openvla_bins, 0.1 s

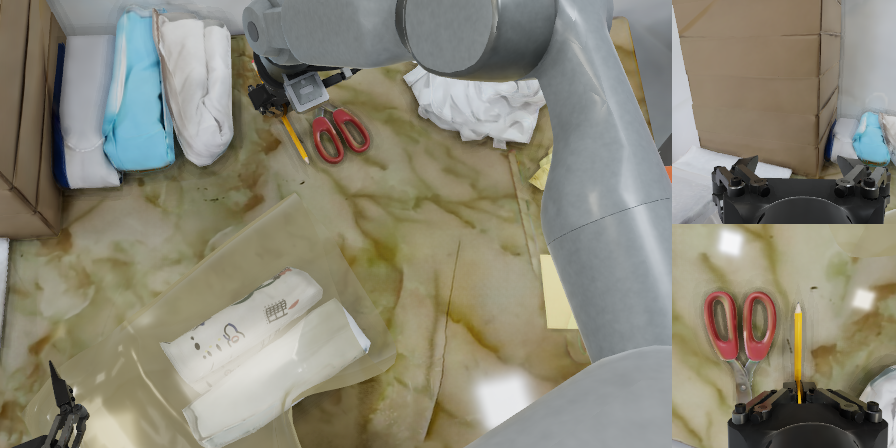R -79 -160 1164, -9 20 98, -88 44 -17, 7. L -344 167 846, -38 -74 55, 92 -36 16, 89. Camera 1056, 0 -35 -94

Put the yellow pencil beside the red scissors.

128 128 130 128 128 128 5 128 128 128 128 128 128 255
